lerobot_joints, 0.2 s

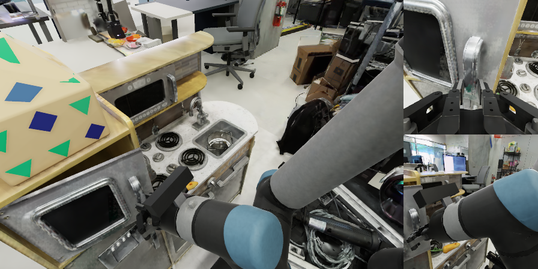R joints -156 -61 134 -220 -100 6, 493 314 298, 83 18 -53, 21 -98 0, 21. Camera 230 393 737, 53 -51 -68, -69 -72 0
{"j1.pos": -156.5, "j2.pos": -61.0, "j3.pos": 134.3, "j4.pos": -220.3, "j5.pos": -99.8, "j6.pos": 6.1, "grip.pos": 24}

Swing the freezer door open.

{"j1.pos": -152.2, "j2.pos": -61.1, "j3.pos": 135.1, "j4.pos": -220.6, "j5.pos": -106.4, "j6.pos": 10.2, "grip.pos": 0}
